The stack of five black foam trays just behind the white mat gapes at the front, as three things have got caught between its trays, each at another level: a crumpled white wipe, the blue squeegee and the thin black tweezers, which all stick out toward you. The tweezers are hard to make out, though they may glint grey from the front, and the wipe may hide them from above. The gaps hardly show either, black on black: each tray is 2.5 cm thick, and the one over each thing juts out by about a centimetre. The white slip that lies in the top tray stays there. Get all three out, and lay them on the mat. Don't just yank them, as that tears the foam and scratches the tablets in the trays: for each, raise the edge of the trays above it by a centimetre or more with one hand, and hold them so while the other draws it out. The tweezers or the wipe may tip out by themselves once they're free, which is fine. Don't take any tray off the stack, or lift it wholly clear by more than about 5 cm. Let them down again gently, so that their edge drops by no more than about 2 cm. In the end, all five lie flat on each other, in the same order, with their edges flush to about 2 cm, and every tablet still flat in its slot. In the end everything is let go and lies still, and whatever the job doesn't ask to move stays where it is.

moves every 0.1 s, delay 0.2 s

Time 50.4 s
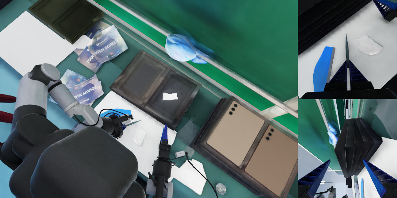C573 R521739289518499598500600501104e502699167 L468761293547587517533500406009e395671325

R499505494 L499502502
R499505494 L499502502
R499505494 L498502502
R499505494 L498502503
R499505494 L498502503
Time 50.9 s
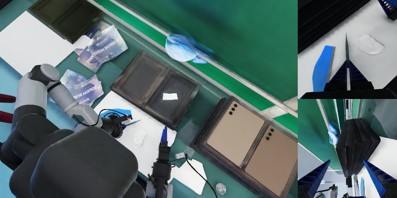C573 R521739287518499598500600501104e502698166 L467762294547587517533500406009e394672324

R499505494 L499502502
R500505496
R500505498
R500505498
R500505498
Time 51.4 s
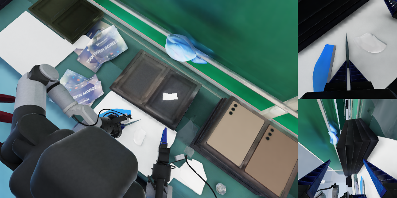C573 R521739286518499598500600501104e502697165 L466763294547587517533500406009e393671324

R500505498
R500504499
R500503499
R500502499
hold
hold
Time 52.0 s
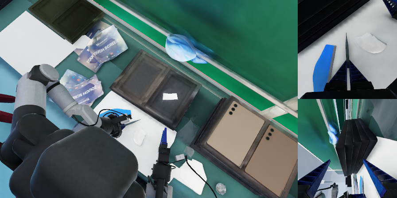C573 R521740286518500598500600500104e502697165 L466763294547587517533500406009e393671324

hold
L500500500500500500537
L500500500500500500537
L508483506499499500527
L516467511499497501507
L521469512499492501500
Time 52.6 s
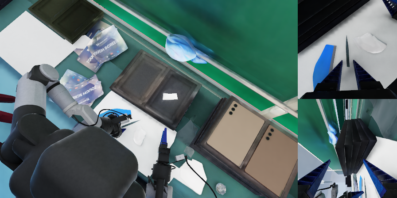C573 R521740286518500598500600500104e502697165 L466761295545588516534499406044e395671325

L518480508497487503500
L517485507496485504500
L519485508497484504500e524508499
L518487509497484505500e524509498
L518487508496484504500
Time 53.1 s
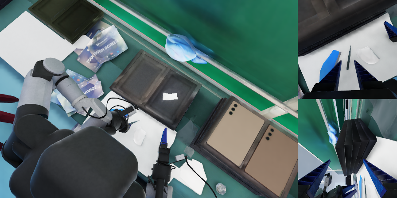C573 R521740286518500598500600500104e502697164 L474750300534591522556499417044e406668328

L519486510497484504500
L518487509497484504500
L518488510497485504500
L517489512497486504500
L517490517499492502500
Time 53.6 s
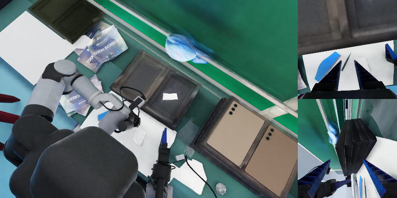C573 R521740286518500598500600500104e502697164 L483744304517596522580500439044e419670327

L517493521
L513496516
L509498511e504490504
L507500508e503490504
L506499510
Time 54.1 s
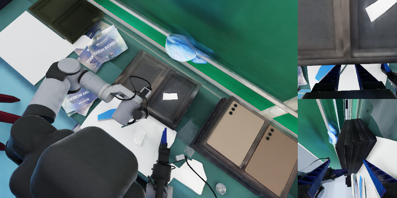C573 R521740286518500598500600500104e502697164 L490741311515596522582500443044e424667328

L505499509
L505499509
L505498507
L504498505
L497488495
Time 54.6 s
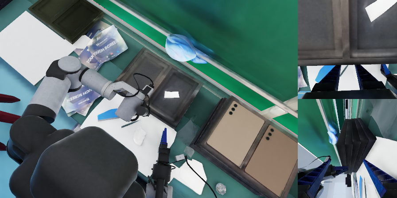C573 R521740286518500598500600500104e502697164 L491742314515596522582501443044e425665329

L490478486
L489471486
L490468493
L493466499e496472509
L493465501e496468509
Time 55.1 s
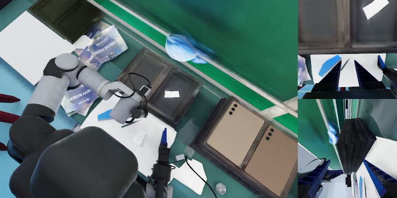C573 R521740286518500598500600500104e502697164 L486730310515596523583501444044e423659331

L493464503
L493465502
L497479501
L500493501e498489502
Le498492501
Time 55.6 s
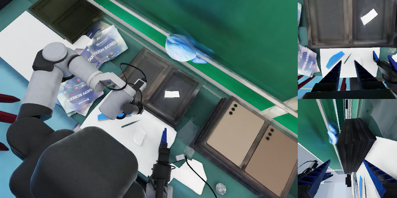C573 R521740286518500598500600500104e502697164 L483715311515596523582500443044e422649333

hold
hold
hold
hold
hold
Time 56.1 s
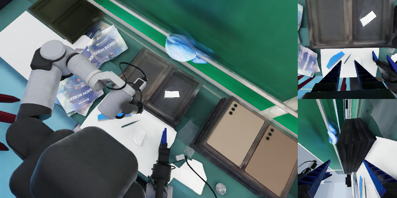C573 R521740286518500598500600500104e502697164 L483715311515596523582501443044e421647334

hold
hold
hold
hold
hold
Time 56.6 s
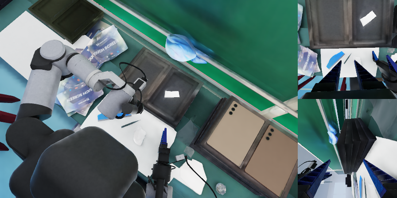C573 R521740286518500598500600500104e502697164 L483715311515596523582500443044e421647334

hold
hold
hold
hold
hold
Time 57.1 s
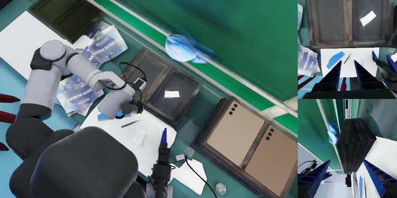C573 R521740286518500598500600500104e502697164 L483715311515596523582500443044e421647334

done
